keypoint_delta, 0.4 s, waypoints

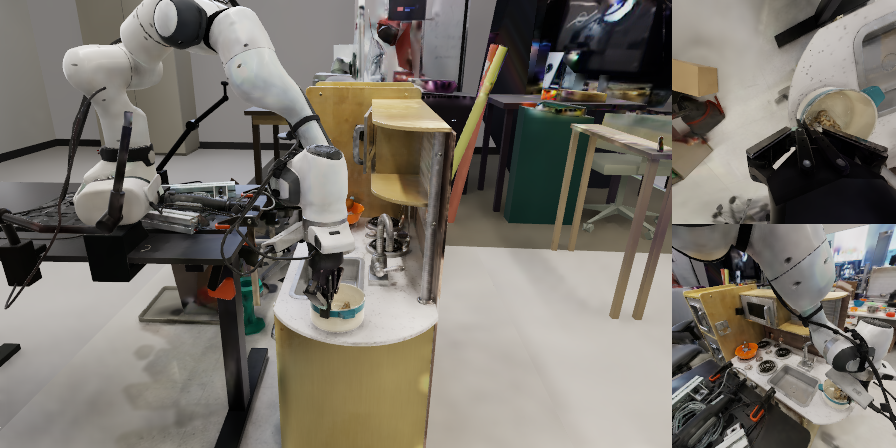R -22 510 832, 0 100 0, 44 0 90, 4. Camera 564, 0 35 94, 100 0 0

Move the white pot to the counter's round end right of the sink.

R499501500482500462517500536
